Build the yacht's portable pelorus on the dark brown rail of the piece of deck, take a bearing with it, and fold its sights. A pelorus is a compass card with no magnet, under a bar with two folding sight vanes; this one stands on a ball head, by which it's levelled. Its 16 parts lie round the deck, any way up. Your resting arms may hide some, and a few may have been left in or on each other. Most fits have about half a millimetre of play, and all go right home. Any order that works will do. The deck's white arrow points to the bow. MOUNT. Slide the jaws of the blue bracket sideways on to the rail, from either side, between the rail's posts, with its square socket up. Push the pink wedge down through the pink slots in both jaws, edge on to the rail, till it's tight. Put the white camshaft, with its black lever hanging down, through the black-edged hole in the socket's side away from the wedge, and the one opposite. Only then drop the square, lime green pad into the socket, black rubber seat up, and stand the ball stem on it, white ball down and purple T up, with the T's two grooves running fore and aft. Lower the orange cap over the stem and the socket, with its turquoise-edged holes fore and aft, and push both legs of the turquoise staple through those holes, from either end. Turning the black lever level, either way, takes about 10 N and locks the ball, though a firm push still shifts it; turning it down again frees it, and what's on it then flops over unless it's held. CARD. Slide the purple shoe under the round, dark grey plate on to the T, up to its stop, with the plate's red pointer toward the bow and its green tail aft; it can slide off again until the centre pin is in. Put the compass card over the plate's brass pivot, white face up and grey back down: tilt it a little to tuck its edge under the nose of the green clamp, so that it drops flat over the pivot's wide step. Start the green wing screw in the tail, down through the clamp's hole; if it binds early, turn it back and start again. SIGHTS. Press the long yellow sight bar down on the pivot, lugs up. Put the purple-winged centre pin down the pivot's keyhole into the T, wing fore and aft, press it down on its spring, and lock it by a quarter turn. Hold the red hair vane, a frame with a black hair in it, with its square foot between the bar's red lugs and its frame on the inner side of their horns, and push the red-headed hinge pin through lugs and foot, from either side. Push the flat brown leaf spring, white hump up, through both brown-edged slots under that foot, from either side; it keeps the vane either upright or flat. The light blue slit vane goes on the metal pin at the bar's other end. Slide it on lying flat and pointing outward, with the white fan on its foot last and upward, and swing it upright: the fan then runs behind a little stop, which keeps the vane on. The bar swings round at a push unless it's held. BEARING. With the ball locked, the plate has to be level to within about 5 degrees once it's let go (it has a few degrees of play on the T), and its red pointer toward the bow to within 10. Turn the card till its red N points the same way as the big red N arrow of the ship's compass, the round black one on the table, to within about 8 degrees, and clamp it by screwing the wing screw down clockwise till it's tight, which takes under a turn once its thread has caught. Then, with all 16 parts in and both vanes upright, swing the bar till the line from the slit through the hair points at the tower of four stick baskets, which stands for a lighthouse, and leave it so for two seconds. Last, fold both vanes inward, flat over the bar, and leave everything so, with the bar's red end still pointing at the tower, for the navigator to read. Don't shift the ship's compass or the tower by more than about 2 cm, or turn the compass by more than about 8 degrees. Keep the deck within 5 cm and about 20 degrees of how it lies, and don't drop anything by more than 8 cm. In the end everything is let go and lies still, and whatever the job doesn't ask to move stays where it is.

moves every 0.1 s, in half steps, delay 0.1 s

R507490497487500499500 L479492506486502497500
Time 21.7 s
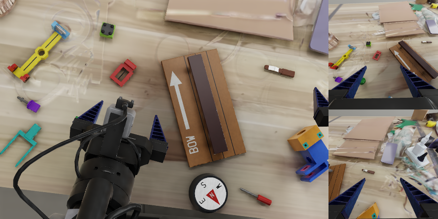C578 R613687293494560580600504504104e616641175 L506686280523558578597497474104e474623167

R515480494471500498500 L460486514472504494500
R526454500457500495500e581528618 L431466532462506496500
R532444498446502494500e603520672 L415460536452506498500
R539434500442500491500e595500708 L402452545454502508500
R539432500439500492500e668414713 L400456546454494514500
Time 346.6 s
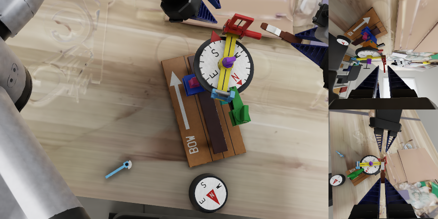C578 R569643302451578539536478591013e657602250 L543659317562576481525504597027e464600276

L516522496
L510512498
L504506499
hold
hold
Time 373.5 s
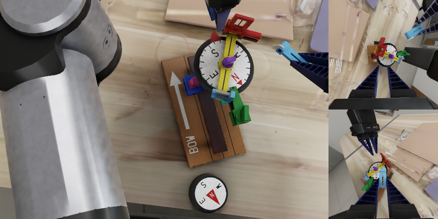C578 R572650297433559545570531564021e669605225 L543657312530589465520459411027e487594285

L522498517553564498500
L519512510539548500500e483482500
L517524504526532500500e489490500
L506528500512516502500
L505524496
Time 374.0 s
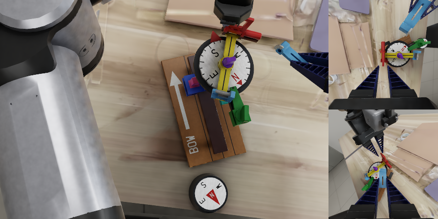C578 R572650297433559545570531564021e669605225 L547660316520597488480492402027e484591285

L504514499
L503504501
hold
hold
L503508501
L503516501501500497500
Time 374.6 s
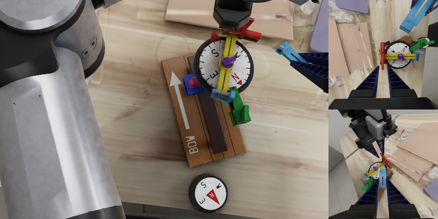C578 R572650297433559545570531564021e669605225 L548662316520597488479492402027e485593285

L502518499
L499514498
L502508499502502499500
L502510499
L504510499
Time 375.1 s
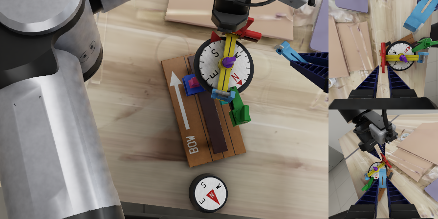C578 R572650297433559545570531564021e669605225 L548666316521597489479493402027e484594285

L503512497
L504510499
L500506500500500500494
L500502500500500500494
L500500500500500500489
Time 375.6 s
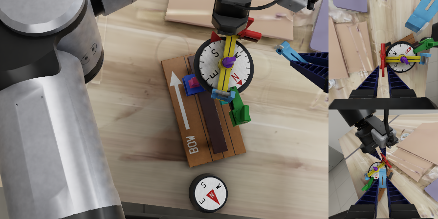C578 R572650297433559545570531564021e669605225 L549667316521597489479493403023e485595285

L500500500500500500489
L500500500500500500490
L500500500500500500491
L500500500500500500494
L500500500500500500494
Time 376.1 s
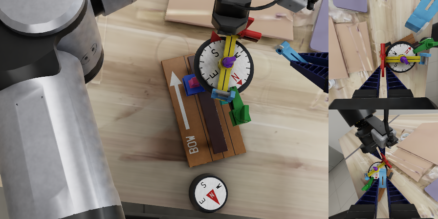C578 R572650297433559545570531564021e669605225 L549667315521597489479493403017e485595285

L500500500500500500504
hold
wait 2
L491500499500486500500
L484500498502472499500
L476498494503456501500
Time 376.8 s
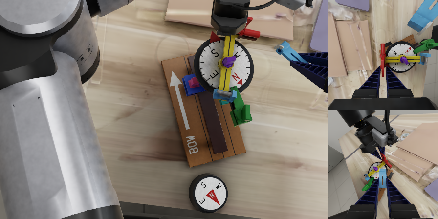C578 R572650297433559545570531564021e669605225 L547668315521597490486493401017e482595284

L470498490503446501500
L471498486503442501500
L471498481503442503500
L474498478503444503500
L475498475503444501500
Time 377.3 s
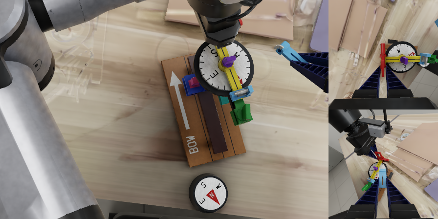C578 R572650297433559545570531564021e669605225 L539667312520598503538495408017e471594281

L478498472503442501500
L482498471503442501500
L485498467503444503500
L489498466503444503500
L492498469503450501500
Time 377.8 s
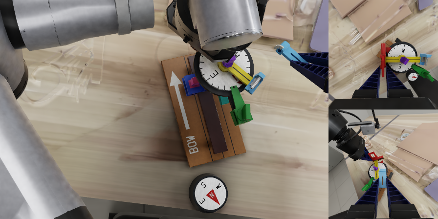C578 R572650297433559545570531564021e669605225 L534667305513598515581498442017e465594278

L495498472503458501500
L500498478503470501500
L500498483501478502500
L501500491500488500500
L503500497
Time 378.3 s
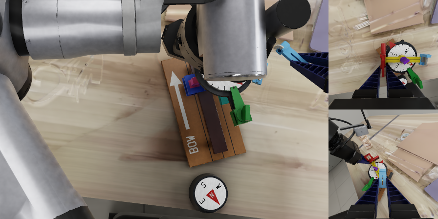C578 R572650297433559545570531564021e669605225 L533666300506598520595500470017e466596278

hold
hold
R493514481511484500490
R486530465520468501490
R486558439526454500490
R484568427534442499490
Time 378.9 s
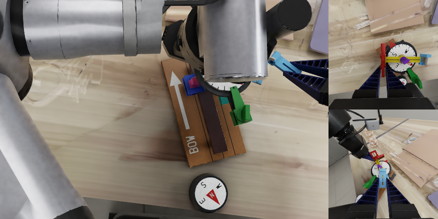C578 R569653292425554539558524578021e670605223 L533666300506598520596500471017e466596278

R491568444530450499490
R495564465526456500490e483544485
R499546492516474502490e482544492
R506528510504492500490
R507510512
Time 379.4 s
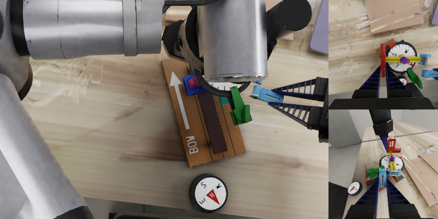C578 R567666283415548523530507595021e668611219 L533666300506598520596500471017e466596278

R502500506
hold
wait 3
R501498504503500497490
R504498509503502492490
R501496504
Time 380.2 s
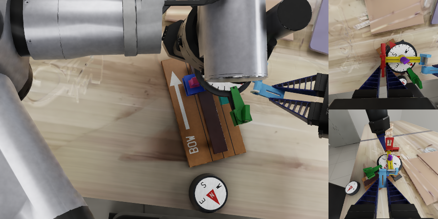C578 R568666285416549524531506595021e668611220 L533666300506598520596500471017e466596278

hold
hold
hold
hold
hold
hold
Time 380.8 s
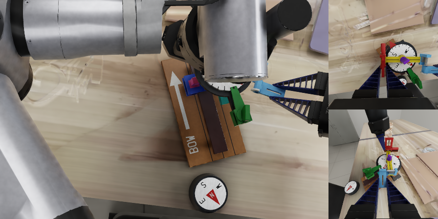C578 R568666286417550525531505595021e668610221 L533666300506598520596500471017e466596278

hold
R501500504
R502500506
R504502505
R502502506
R504500509
R503500512
R503500514
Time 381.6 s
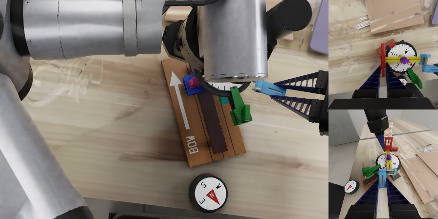C578 R568666286417551524531505595021e668610221 L533666300506598520596500471017e466596278

R503500512e493516498
R504500511e492516497
R504500511
R505502513
R507502517
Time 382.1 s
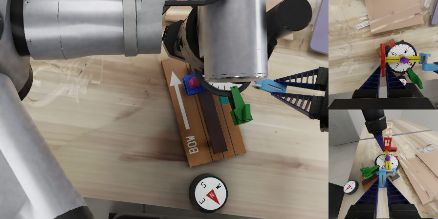C578 R568666288417550524531505595021e667612221 L533666300506598520596500471017e466596278

R507502517
R507502517
R505500513
R504500511
R505502513e492516497
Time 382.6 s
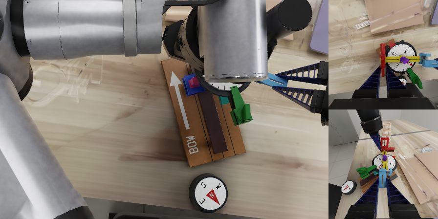C578 R569666290417550524531505595021e666613222 L533666300506598520596500471017e466596278

R505502513e492518497
R504500511
R503500507
R504500509
R504500509
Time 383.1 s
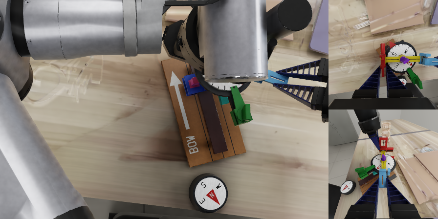C578 R570666292417550524531505595021e665615222 L533666300506598520596500471017e466596278

R504500509
R504500509
R503500507e494510496
R502500506e494510496
R502500506
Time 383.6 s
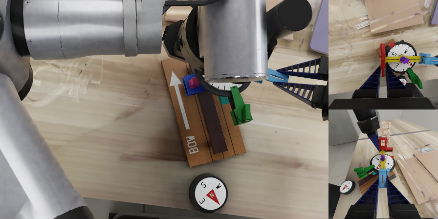C578 R570666292417551524530505595021e665616223 L533666300506598520596500471017e466596278

R504500505
R504500505
R500500500
hold
hold
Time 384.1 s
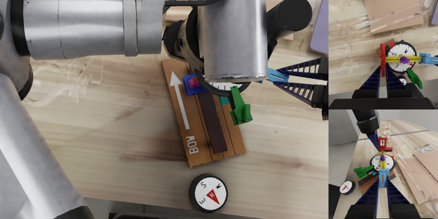C578 R570666292417550524531505595021e665616222 L533666300506598520596500471017e466596278

hold
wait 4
R500500500498498501490
R501500502
R501500504498496501490
R502500506
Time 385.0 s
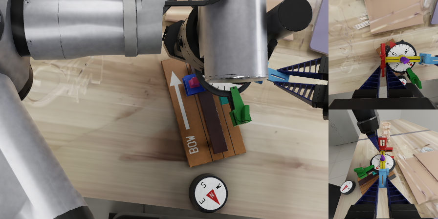C578 R570666292417550523530506595021e664616222 L533666300506598520596500471017e466596278

R502502506498498501490
R503502507499498503490
R502500506e491514499
R502500506e493512498
R501500504
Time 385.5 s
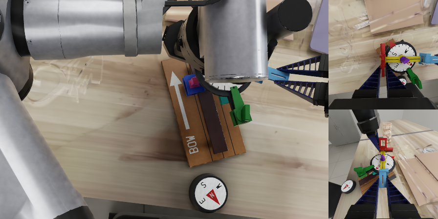C578 R570666293416550521528507596021e663618223 L533666300506598520596500471017e466596278

hold
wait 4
R501500504500500500514
R501500504500500500506
hold
hold
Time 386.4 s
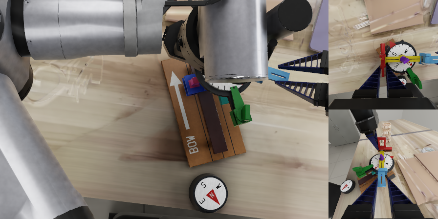C578 R571666294416550521528507596028e663618223 L533666300506598520596500471017e466596278

hold
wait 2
R503504497
R507508495
R507508497
R506504500497502499495
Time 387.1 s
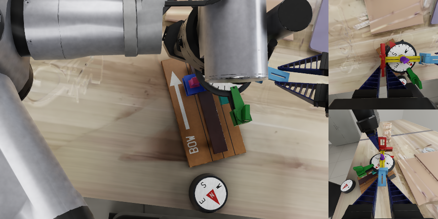C578 R571667293416549521528507596027e663619223 L533666300506598520596500471017e466596278

R502500499497502499495
R502500499500500500492e497506497
R503500501502500499492e496506495
R503500503500500500492
R503500501500500500495
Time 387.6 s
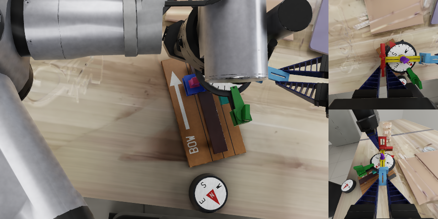C578 R571667293416550521528508596022e663619222 L533666300506598520596500471017e466596278

R503502501502500499495
R503502501502500499506
hold
hold
hold
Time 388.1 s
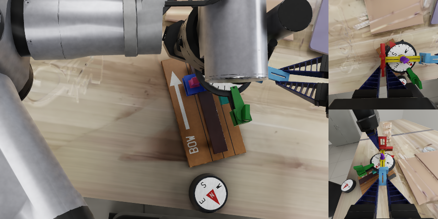C578 R571667293416550521528507596022e663618223 L533666300506598520596500471017e466596278

R501490502496500489500
R501480502492500475500
R495472504495496470500
R491470506495494472500
R486470508496496474500
R480472508496496474500
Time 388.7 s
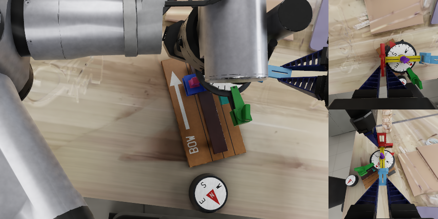C578 R571663293428568516530509595022e662611234 L533666300506598520596500471017e466596278

R474476510493494472500
R468478511494494474500
R468486511494496474500
R467492509494496474500
R476496505496498484500
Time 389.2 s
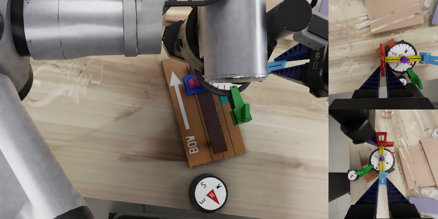C578 R566659295448585509529508595022e653606252 L533666300506598520596500471017e466596278

R488498503
R497500499
hold
hold
R497502499500498500514
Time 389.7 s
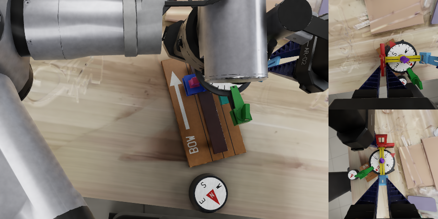C578 R564659296452587508529508595022e649604257 L533666300506598520596500471017e466596278

R497502499500498500508
hold
hold
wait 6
L500500506500514500500
L500500515499528498500
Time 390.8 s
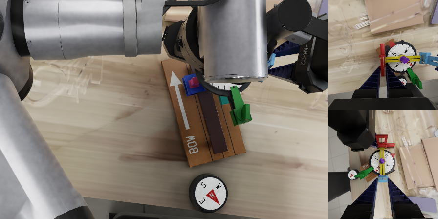C578 R564659296451587508529508596030e649604257 L533666300507598520595500469017e466596278

L500502511499518498500
hold
hold
hold
L498500501500500500514
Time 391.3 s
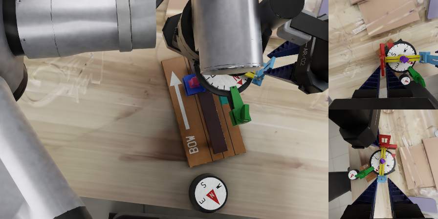C578 R563659296451587507529508596030e649604257 L533666302510598519591499459017e465595278

L498500501500500500508
hold
hold
hold
hold
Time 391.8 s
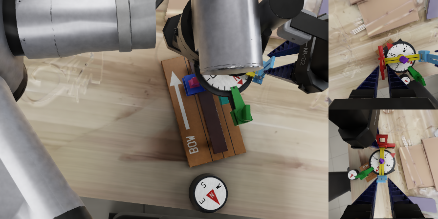C578 R563659296451587508529508596030e649604257 L533666302510598519591499459025e465595278

hold
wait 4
R508480499501500502506
R518462497501500502506
R523454499
R522454500
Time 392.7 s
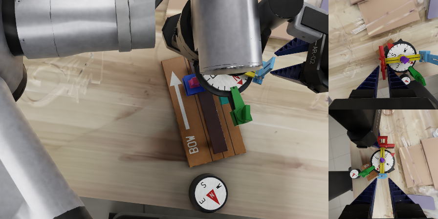C578 R566655295451587507529508595035e650602256 L533666302510598519591499459025e465595277

R513470501
R505488502
hold
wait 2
L500500500500500500495
L500500500500500500495
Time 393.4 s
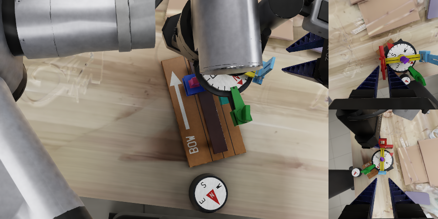C578 R568650295451587508528508596035e652600256 L533666302510598519591499459024e465595277

L500500500500500500490
L500500500500500500490
L500500500500500500492
L500500500500500500492
L500500500500500500495
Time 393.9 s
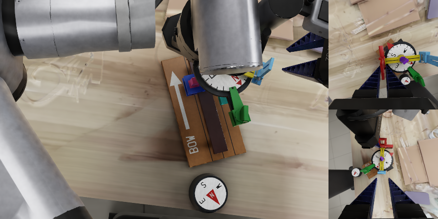C578 R568650295451587508529508596035e652599256 L533666302510598519591499459017e465595277

L500500500500500500495
L500500500500500500505
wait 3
L501502504498506501500
L503502507498514501500
L502500506499508498500
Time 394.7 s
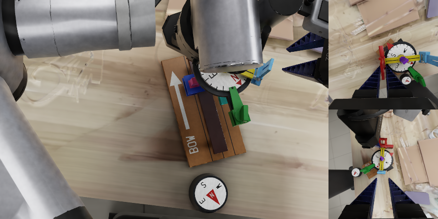C578 R568650295451587508529508596035e652599256 L533666302510598518590499456017e465595278

hold
hold
hold
hold
L502500499500500500514
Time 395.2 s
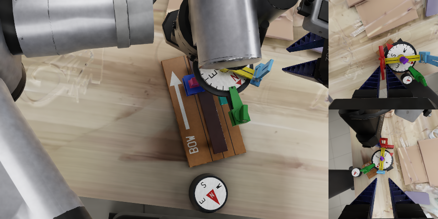C578 R568650295451587508529508596035e652599256 L533667303511598518589499454017e464595277

L502500499500500500508
hold
hold
hold
hold
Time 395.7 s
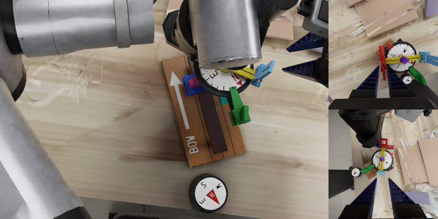C578 R568650295451587508529508596035e652600255 L533667303511598518589499454025e464594277

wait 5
R517502506472512517500 L497480497
R534502510446522532500 L495460493
R552540529442534543500 L495430493
R547572533448538548500 L494414490
R528560517468526528500 L493432488489478489500
R507522508490510506500 L490458480477458479500
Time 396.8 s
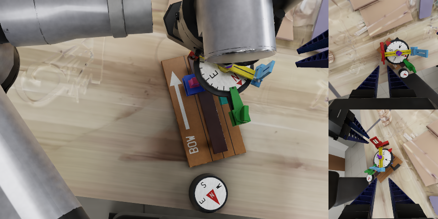C578 R577658299426567489536552577035e654608250 L532653300511598516590497456025e462589277

R492498501 L486494482470442473500
R494500500 L487518484467434470500e443510458
R496502500 L484536482463432472500
R496502500 L484542487464432474500
L485546484462432474500
